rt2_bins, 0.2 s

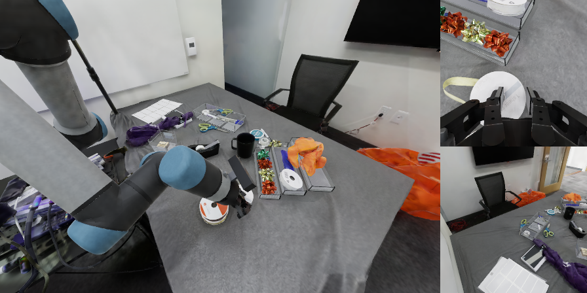R 489 -495 89, 51 -11 -85, -27 -96 -4, 31. Camera 311 -657 537, 40 62 -67, 81 -58 -6

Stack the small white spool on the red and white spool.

0 128 128 127 128 128 128 255
